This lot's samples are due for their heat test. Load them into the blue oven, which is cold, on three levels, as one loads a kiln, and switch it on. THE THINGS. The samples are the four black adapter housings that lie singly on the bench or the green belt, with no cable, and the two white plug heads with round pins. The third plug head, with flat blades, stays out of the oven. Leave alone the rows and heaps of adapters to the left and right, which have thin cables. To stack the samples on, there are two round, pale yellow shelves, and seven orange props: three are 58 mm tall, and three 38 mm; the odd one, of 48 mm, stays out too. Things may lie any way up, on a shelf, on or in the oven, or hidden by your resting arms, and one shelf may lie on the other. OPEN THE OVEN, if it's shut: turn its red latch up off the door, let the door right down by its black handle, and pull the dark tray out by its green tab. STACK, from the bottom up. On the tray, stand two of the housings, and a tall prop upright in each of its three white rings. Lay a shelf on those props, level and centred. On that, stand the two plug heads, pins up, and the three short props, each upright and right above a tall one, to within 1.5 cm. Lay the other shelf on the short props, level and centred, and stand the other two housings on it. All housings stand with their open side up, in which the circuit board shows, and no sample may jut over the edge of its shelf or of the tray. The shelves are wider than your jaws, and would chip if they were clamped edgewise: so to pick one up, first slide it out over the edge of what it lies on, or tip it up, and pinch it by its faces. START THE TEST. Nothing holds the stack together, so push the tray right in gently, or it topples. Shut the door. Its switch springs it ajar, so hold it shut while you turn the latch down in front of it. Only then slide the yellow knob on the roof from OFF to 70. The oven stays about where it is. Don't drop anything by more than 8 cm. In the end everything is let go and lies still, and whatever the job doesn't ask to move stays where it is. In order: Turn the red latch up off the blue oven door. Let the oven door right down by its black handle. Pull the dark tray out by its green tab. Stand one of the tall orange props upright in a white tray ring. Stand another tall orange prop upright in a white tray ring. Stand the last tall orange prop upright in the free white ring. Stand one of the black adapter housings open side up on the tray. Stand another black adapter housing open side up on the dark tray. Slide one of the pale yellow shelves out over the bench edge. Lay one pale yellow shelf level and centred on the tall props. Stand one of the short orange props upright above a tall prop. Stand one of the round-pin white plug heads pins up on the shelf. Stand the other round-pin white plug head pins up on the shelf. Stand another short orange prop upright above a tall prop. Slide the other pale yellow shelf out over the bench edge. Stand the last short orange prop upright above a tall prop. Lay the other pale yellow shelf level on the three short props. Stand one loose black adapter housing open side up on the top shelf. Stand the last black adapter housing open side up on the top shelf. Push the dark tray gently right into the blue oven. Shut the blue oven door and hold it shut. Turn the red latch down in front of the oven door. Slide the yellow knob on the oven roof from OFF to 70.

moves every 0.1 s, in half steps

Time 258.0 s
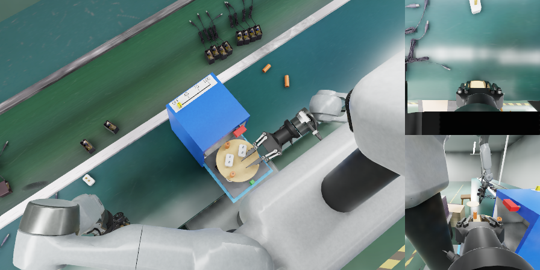C573 R542766307423538449444498583026e684704325 L437808253515598484580497560046e437651249

R553516553524508483500 L491460496515494489500
R555514550523506482500 L497480483522490484500
R537510531515504489500 L495494479515492489500e499506430
R534510532514502488500 L487498483515490489500e499514433
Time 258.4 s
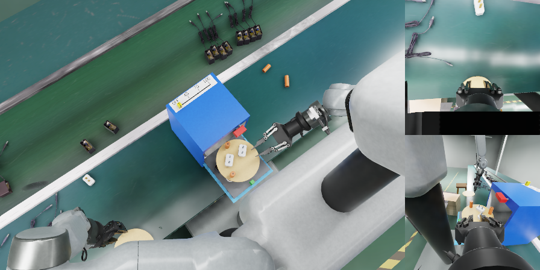C573 R550768316425552458447491584026e689690329 L438804251526596497576481562046e437648236

R539514548519504484500 L496498492522488484500
R531510542517504487500 L489500485514492491500
R530510541515502486500 L491500479514492488500
R535514555517504483500 L495498479520490482500e504532446
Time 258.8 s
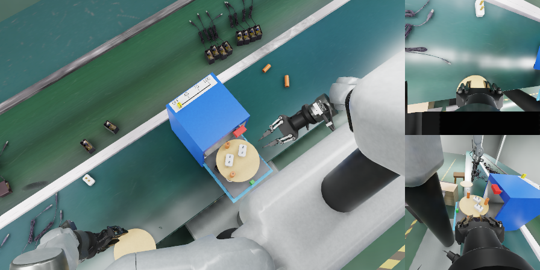C573 R557771326431564467448486584026e691683329 L439803249538592512568463563046e438652227

R525508548514502488500 L490502473513490489500e505528449
R523508546514502488500 L493494475514490488500
R530514558517502483500 L500484476518490481500
R521508550515500486500 L494492464511490488500
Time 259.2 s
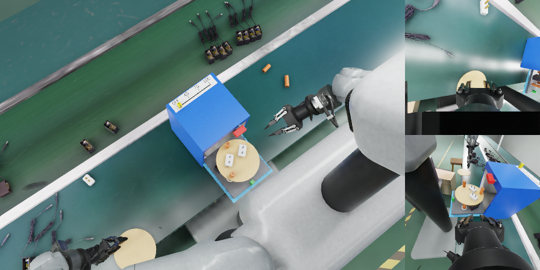C573 R563773336438574475447483583026e692681329 L440801243547585525558449563046e439658219

R520508551513500485506 L499496464511490488495e509528464
R526512560517500480506 L509490467517490483495e507538466
R519508553515498486500 L507496463512490487500
R516506553513496485500 L510500465511490485500
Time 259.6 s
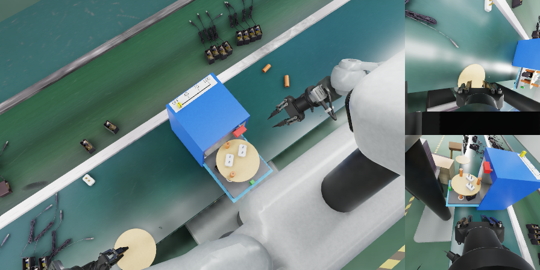C573 R568776346447583482444482581031e690679334 L443799238554575537547436561042e440664213

R522512565517498480500 L519500467514488481500
R513508557515498486500 L514506461506490485500
R512510555513498485500 L516508460505488486493
R517516569515498479500 L525506462510484483493
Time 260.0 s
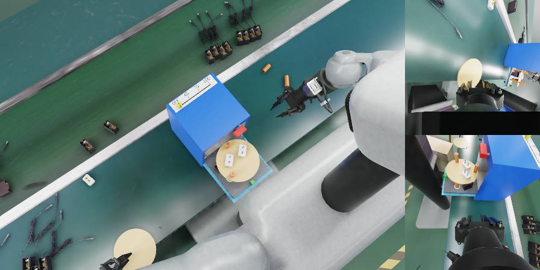C573 R571778355457589489442482579032e687675342 L446798233559566547534427559040e440672214

R511510557512496484500 L524508456504488484495
R506512556512494484505 L524512453501486488495
R507518569514496481505 L528512461504480491500e518540468
R506516563514496481500 L532510456501482491500e519532464
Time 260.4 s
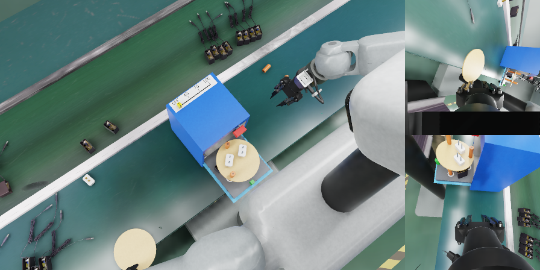C573 R573781369470595497438482576036e675663359 L453800224559557558517422560033e443682212

R504518562512496479500 L520510462502478497500
R505522565514496478500 L517512470506474499500
R503520561513494482500 L519512467503480500500
R501520557511494481500e409458555 L509510474505478504500
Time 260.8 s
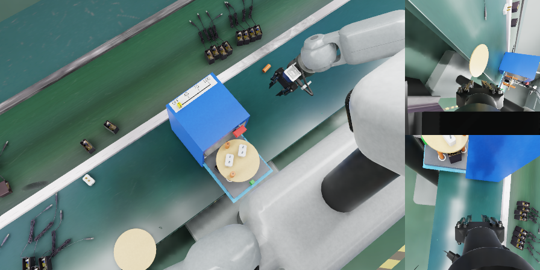C573 R574785380482598504434485574036e660653372 L457802218549554568506420559032e447686205

R501524567512496477500e395460557 L503512482505474506500
R499520563512496479500 L505510479504478505500
R496522561511496481500 L504512484506480505500
R498526565511496478500 L496514492509474509500
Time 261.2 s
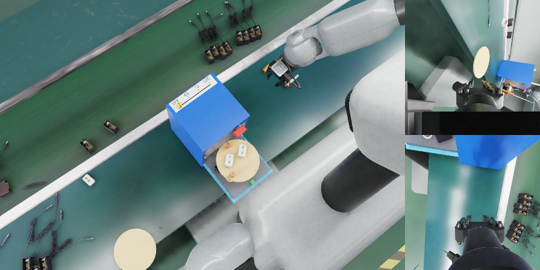C573 R575789393497599512431489571036e642648381 L457804216533553578499417556032e451689197

R495520558510498483500e405480530 L493512490507478507500
R496520556508498481500e399482524 L495514494507480507500
R501522567512496477500 L484518501510476510500
R496520564511496481500 L491516499509480509500
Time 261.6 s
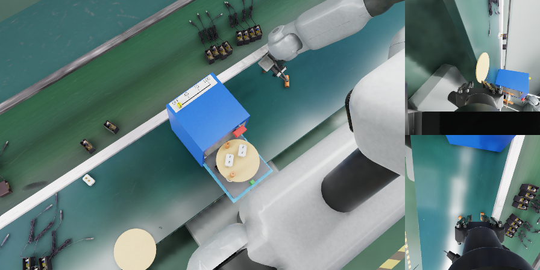C573 R574793405510598519428494570036e623646386 L455807215517549585496414551032e457693191

R495520548507496483500 L490512497507484507500
R497516542506498485500e419496506 L490510497507486507500
R494514540507498487500e422494503 L491512499506488505500
R496510536507498490500 L494510498505490504500
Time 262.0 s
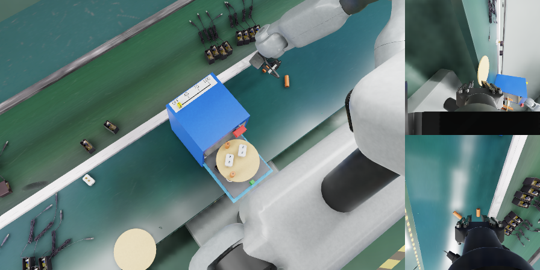C573 R574796413519595523427499568036e609646387 L453809215508546589494411546032e463696186

R499508529505498494500 L490506497504490505500
R502508521502500494500e455496497 L494506498502492504500
R501506516e455490494 L498504499
R498500513 L494506498504492505500
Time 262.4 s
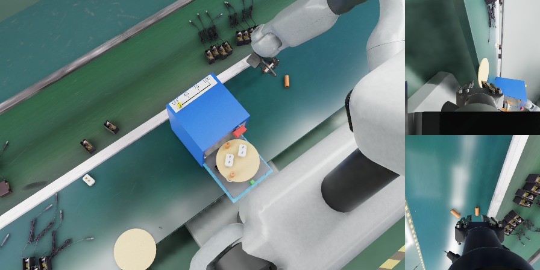C573 R574798415523595523427501568036e602646387 L451810215502544590494410544032e466698184

R496496509 L491510499507488507500
R497496508 L492514497509486509500
R498496506e473486493 L487512498509484509500
R498498503e467482491 L488506496505488506500
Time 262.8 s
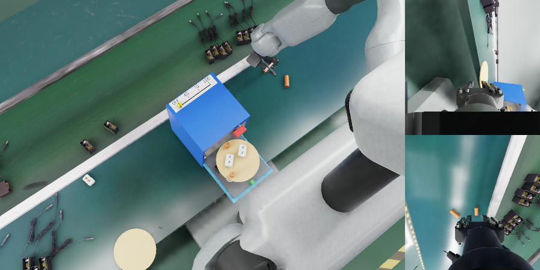C573 R574798415522595523428500569036e600645386 L450812216492539592495408539032e473703180

R501496506 L495502496
L498500496
hold
hold
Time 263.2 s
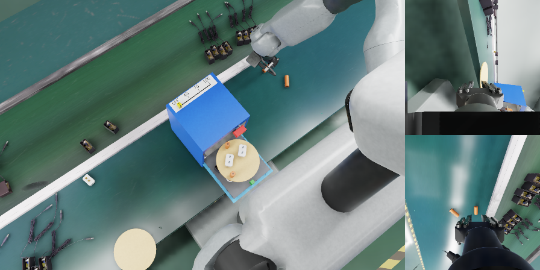C573 R574797416523594524427500568036e598644386 L449812216490538592495408538032e474703179

hold
hold
hold
hold
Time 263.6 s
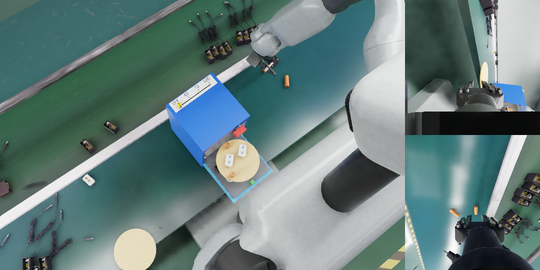C573 R574797416523594524427500568036e597644386 L449812215490538592495408538032e474704179

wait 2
R500522503501500498500
R502540504
R506540499
R506534499e471518499
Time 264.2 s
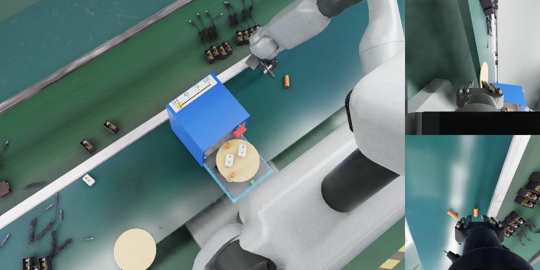C573 R574803417523594524427500569036e595648386 L449812215490538592495408538032e474704179

R502530501e468514497
R506526505
R507522500
R506516499
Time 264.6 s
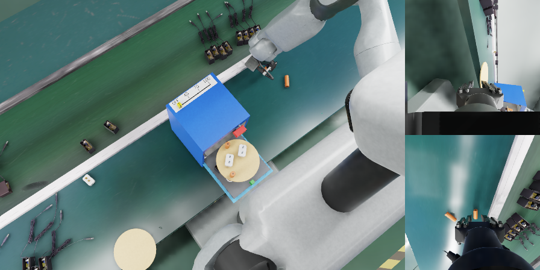C573 R575807418523594525427500568036e591651386 L449812215490538592495408538032e474704179

R504516498e476506495
R503518500e470506493
R503516502
R504516501
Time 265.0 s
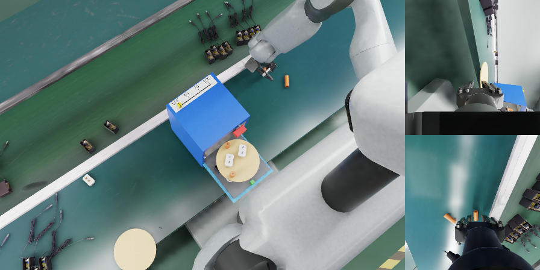C573 R575809418523594525427500568036e588652385 L449812215490538592495408538032e474704179

R503512500500500500472
R504508498500500500472
R501504498500500500480e491500499
R501502498500500500493e491500499
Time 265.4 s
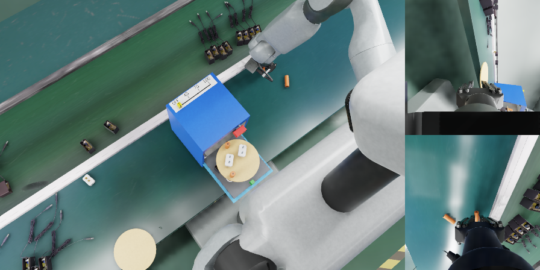C573 R575811418523594525427500568015e587653385 L449812215490538592495408538032e474704179

R502502497498498499494
R502502497500500500494
R502502497
hold
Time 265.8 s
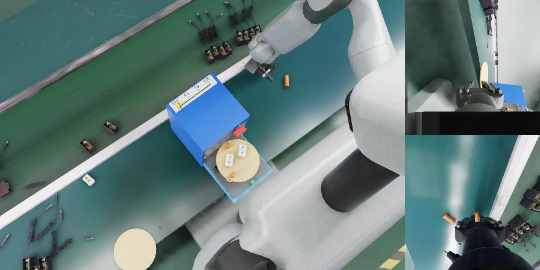C573 R575811418523594525427499568015e587652385 L449812215490538592495408538032e474704179

hold
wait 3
R501476496496500502490
R499450492494502505490
R494444488488510516490
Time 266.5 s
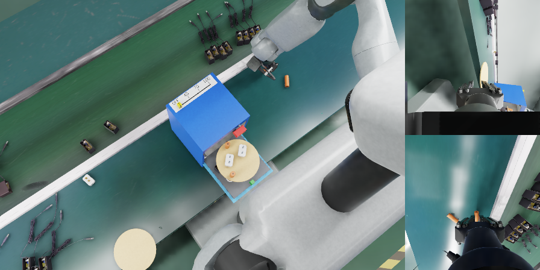C573 R575806415520596521428500569015e590648385 L449812215490538592495408538032e474704179

R488454482482514524490
R495466476479518526490
R494472478479518526490
R492476477480518528490
